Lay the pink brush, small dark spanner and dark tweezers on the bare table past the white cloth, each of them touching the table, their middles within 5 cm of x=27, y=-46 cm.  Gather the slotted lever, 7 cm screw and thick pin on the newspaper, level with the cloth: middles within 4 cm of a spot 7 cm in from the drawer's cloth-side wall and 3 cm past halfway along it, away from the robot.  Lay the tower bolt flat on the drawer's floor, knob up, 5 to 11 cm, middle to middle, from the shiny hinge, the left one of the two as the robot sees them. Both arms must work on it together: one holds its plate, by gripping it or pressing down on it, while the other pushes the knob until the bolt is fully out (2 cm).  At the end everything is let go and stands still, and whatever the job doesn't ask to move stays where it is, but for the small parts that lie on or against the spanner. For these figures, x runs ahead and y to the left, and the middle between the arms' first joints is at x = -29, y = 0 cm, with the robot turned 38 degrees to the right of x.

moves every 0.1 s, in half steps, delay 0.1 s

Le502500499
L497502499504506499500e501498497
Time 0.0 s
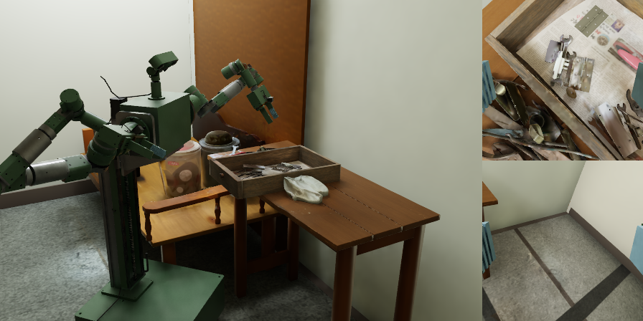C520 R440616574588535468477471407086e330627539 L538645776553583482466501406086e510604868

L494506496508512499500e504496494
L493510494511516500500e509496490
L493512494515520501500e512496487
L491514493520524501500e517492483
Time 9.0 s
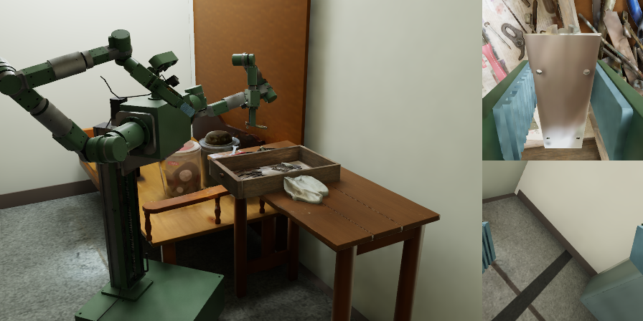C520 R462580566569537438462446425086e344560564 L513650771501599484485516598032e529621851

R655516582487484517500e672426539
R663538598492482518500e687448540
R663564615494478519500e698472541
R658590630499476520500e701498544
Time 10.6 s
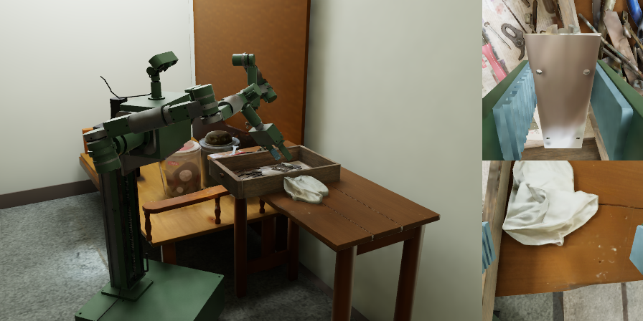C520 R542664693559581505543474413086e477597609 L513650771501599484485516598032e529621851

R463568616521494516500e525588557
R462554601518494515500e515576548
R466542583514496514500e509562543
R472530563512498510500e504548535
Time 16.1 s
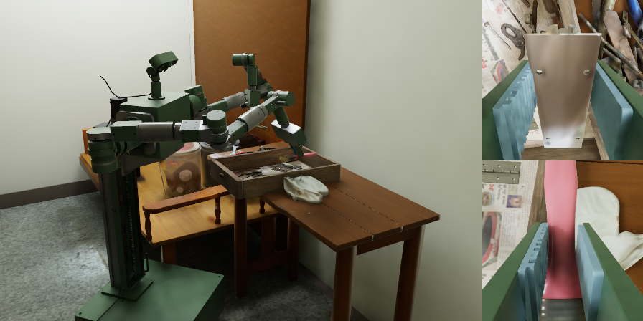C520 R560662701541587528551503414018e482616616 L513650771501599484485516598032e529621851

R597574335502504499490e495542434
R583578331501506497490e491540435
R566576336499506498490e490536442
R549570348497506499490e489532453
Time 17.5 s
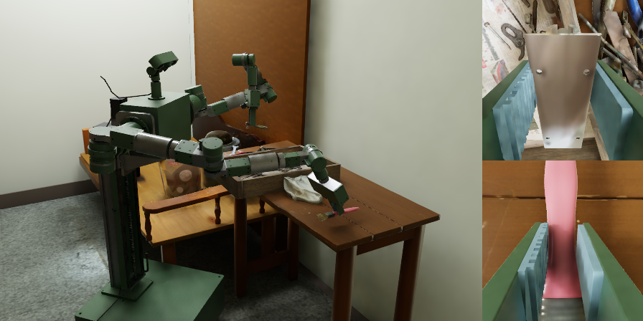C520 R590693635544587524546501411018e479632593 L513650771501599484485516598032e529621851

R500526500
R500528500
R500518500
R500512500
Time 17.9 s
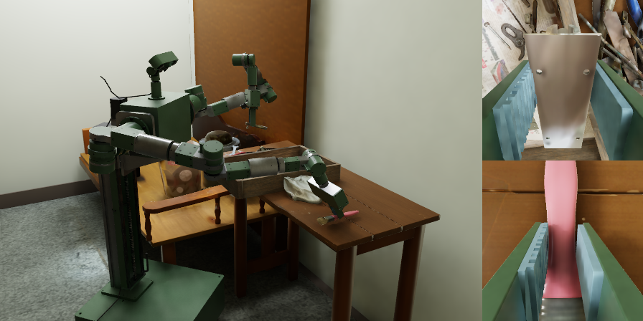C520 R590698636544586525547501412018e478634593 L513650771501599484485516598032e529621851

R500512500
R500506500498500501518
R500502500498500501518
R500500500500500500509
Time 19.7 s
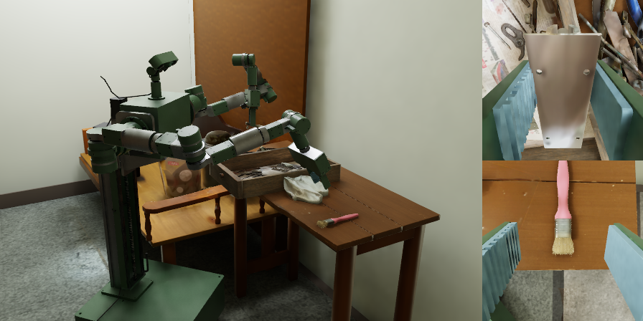C520 R571662626544587524547500412054e467616570 L513650771501599484485516598032e529621851

R448408468500502500505
R472448482
R496486495
hold
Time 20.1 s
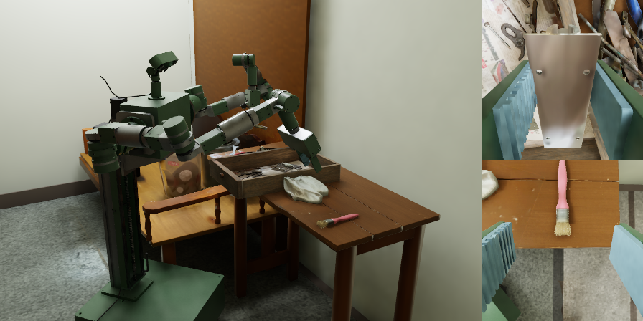C520 R561644621545586524547500412060e461607563 L513650771501599484485516598032e529621851

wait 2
L497500497499498503490e500502500
L486506486493494511490e499508503
L470510470489490523490e498518505
L458512456485486535490e496528508
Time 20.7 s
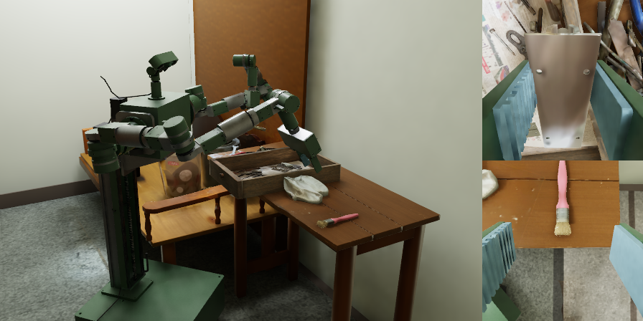C520 R561644621545586524547500412060e461607563 L511651768495598481482518597032e529622851

L450508444480482545490e493536511
L447498436478476555490e488544515
L450488427476470564490e485548518
L460474421477464570490e483550519
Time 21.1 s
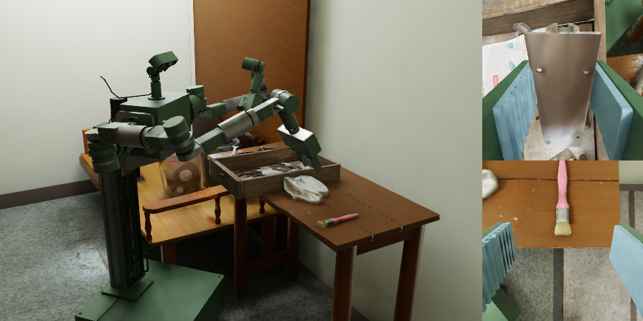C520 R561644621545586524547500412060e461607563 L500651755465586463459522589032e527630854

L479462418478458574490e480552520
L503454420480452580490e475552524
L531450423481450582490e471550525
L561454429485448582490e470546524
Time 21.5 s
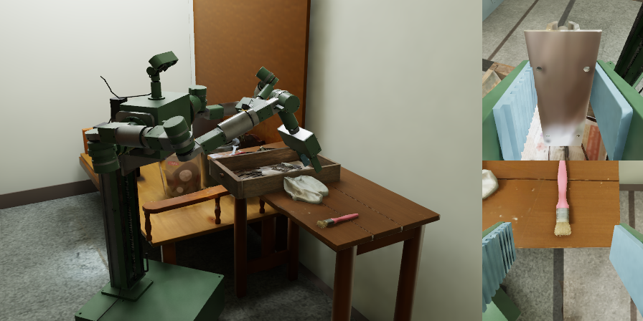C520 R561644621545586524547500412060e461607563 L497642737442548434425500566032e523641858

L587464441489448581490e470542522
L607480455490448578490e467536525
L621496469493448575490e467532525
L626514484495452568490e468528522
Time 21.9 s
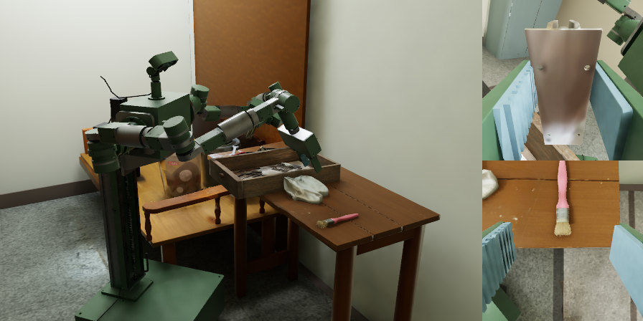C520 R561644621545586524547500412060e461607563 L514635725453513412417460539032e517649863

L622530496496456559490e471522519
L610538504498462552490e474518516
L589538510499470543490e479512512
L564532511500478530490e484508510
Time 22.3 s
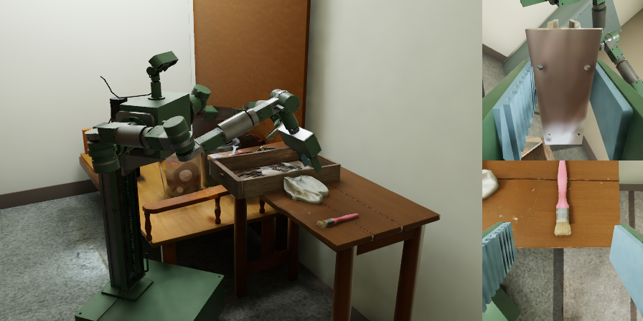C520 R561644621545586524547500412060e461607563 L543641724487494401438423513032e511654867

L537520508500486517490e491504505
L514508503500494506490e496502501
hold
hold
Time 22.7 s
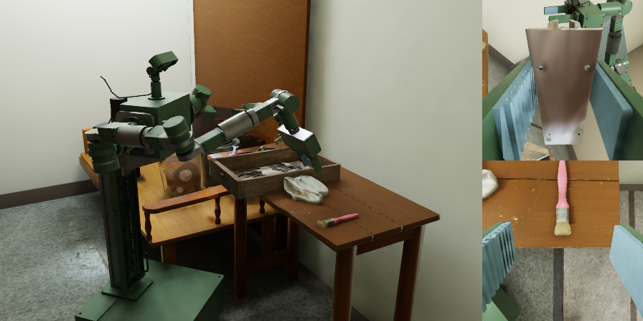C520 R561644621545586524547500412060e461607563 L550646725497494400446416507032e508655868

hold
hold
R499504509502496499500e500504500
R497514537508490499500e505514502
R494524572515482501500e511526507
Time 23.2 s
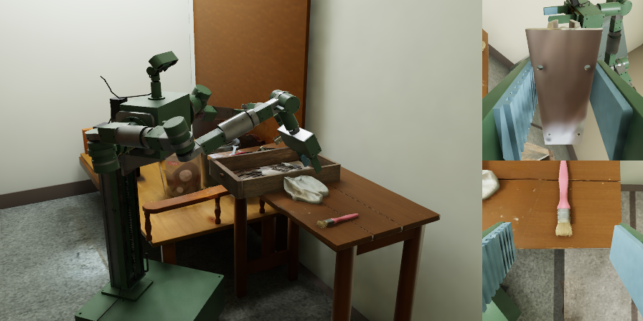C520 R561645622544586526548501412060e462608563 L550646725497494400446416507032e508655868

R488534607523474500500e516538509
R479536635532470499500e517550511
R470534651540468498500e518560515
R460524664546468498500e519568517
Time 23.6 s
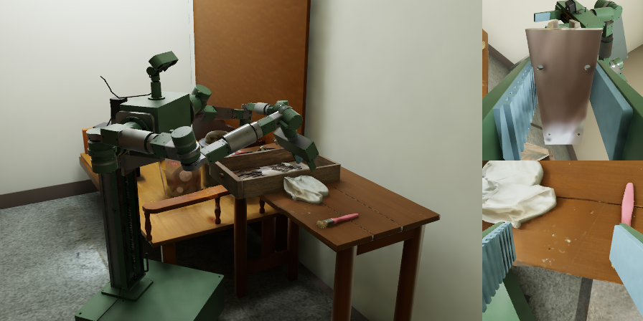C520 R558652647537577551565517426060e465617566 L550646725497494400446416507032e508655868

R452514666551472500500e518574521
R448500662556476503500e515580524
R450486648561482503500e512586527
R454474632562488507500e508588529
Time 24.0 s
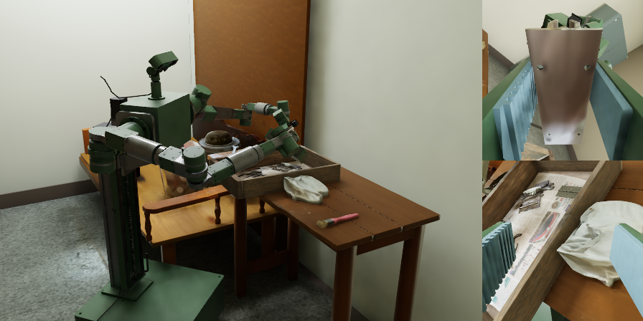C520 R549653679525554580577539450060e468631569 L550646725497494400446416507032e508655868

R464470611559496510500e505586532
R475472590554504514500e499584532
R486478571551508518500e495582534
R496486555546510521500e493578532
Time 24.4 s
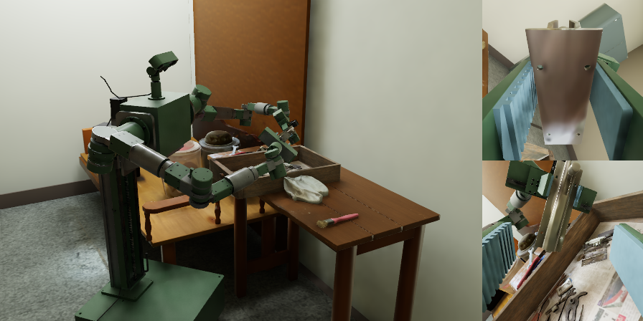C520 R541646706521510597575562478060e469651576 L550646725497494400446416507032e508655868

R504498539539512524500e490572531
R507508530530514523500e487562528
R508516523523512523500e487552524
R506518517518510519500e489542521
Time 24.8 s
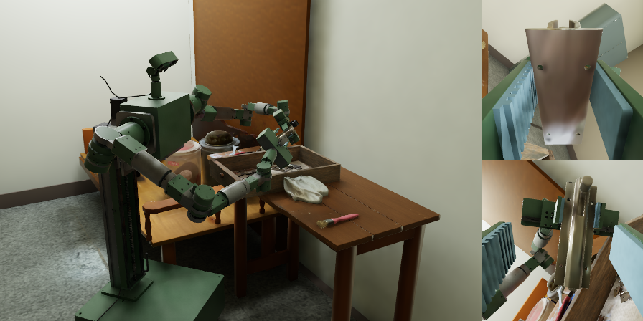C520 R542645714531488594562578490060e467666582 L550646725497494400446416507032e508655868

R505516513512508515500e491530516
R503510508507504508500e495516510
R501504502e499506503
hold
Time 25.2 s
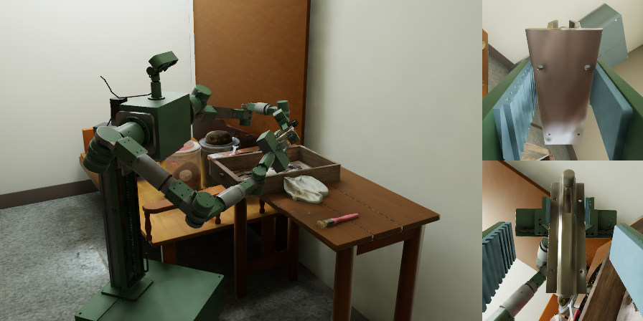C520 R543648716536483592554584494060e465672585 L550646725497494400446416507032e508655868

hold
hold
hold
R501500502500500500462
R499502504499500503462
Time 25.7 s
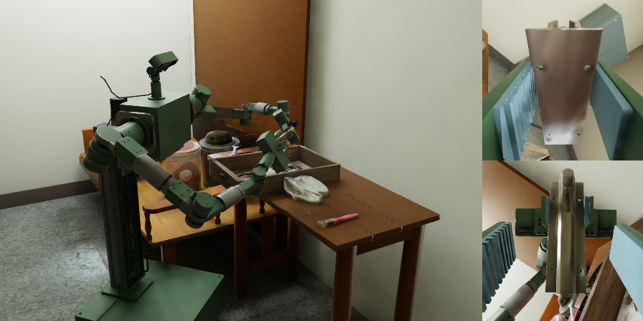C520 R543648716536483592554584494052e465672586 L550646725497494400446416507032e508655868

R500504506499500503479
R500504506500500500495e496518512
R498502507e493524515
R498504507
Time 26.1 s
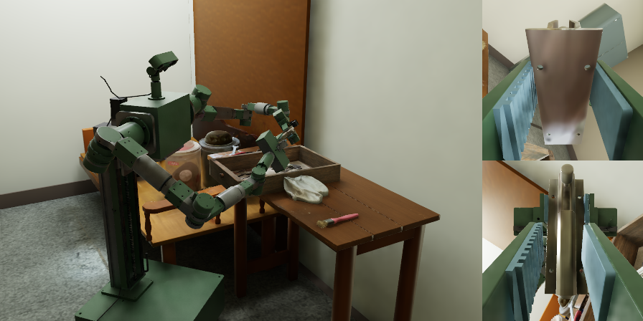C520 R543648718537483592554584494025e465673587 L550646725497494400446416507032e508655868

R498504507
R499502504499500503500
R499502504
R498502507e494524517
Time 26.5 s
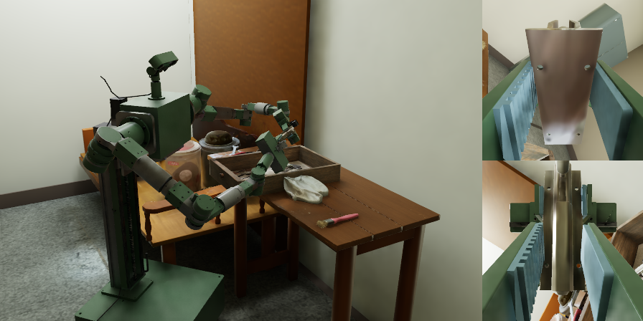C520 R543650719536484592553585494024e464675588 L550646725497494400446416507032e508655868

R500502506e490530521
R500504506
R498502507
R498502507
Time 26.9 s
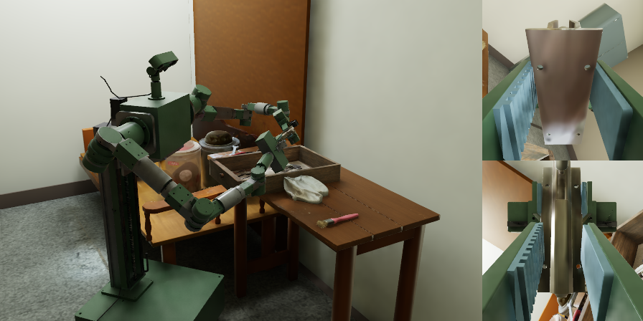C520 R542650720537484592553585493024e464678591 L550646725497494400446416507032e508655868

R498502507
R498500507
R498500507
R498502507
